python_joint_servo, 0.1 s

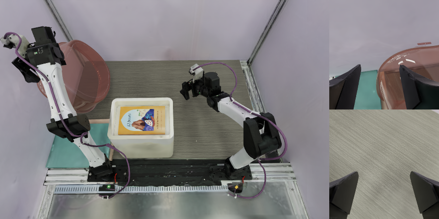R joints 19 89 56 9 -17 -8, 418 -111 164, 72 57 -39, 61 -79 0, 89. L joints 18 109 142 -79 -58 -35, 327 553 398, 9 92 -38, 99 -14 -9, 60. Camera -172 7 948, 50 1 -87, -1 -100 -2
right.servo_j([0.336, 1.561, 0.980, 0.154, -0.294, -0.131])
right.gripper.move(0.089)
left.servo_j([0.316, 1.902, 2.484, -1.372, -1.012, -0.617])
left.gripper.move(0.060)

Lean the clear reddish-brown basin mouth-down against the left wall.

finish()
